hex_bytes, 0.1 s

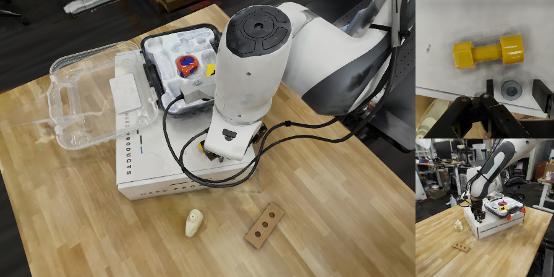R 52 527 231, 0 100 0, 92 0 38, 48. Camera 650, 0 89 45, 100 0 0

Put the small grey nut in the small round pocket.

800800800800800800703
